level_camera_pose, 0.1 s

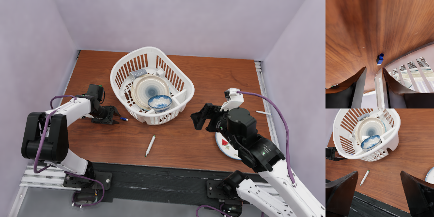R 161 632 328, -34 41 85, 90 40 17, 87. L -215 862 423, 20 96 19, 11 -21 97, 32. Camera 906, 1 87 49, 100 -1 0
R540658332466541585590540517087 L446715356520596519511479597032

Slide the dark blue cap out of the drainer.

L447715358521597514506484599032
